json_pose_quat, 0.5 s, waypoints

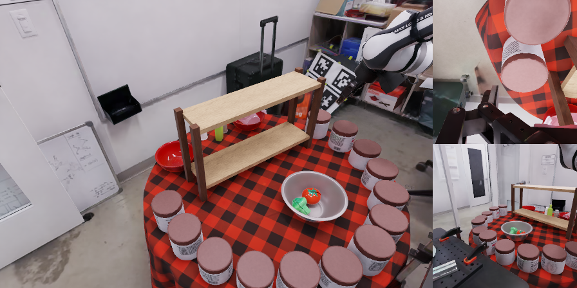R 627 -441 206, 38 -1 -92, 3 100 0, 88. Camera 294 493 720, 59 -50 -63, -68 -73 -5
{"arm": {"position": [0.627, -0.441, 0.206], "rotation": [0.196, 0.015, 0.980, -0.002], "gripper": 0.088}}

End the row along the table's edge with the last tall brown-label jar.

{"arm": {"position": [0.626, -0.440, 0.206], "rotation": [0.196, 0.012, 0.981, -0.002]}}
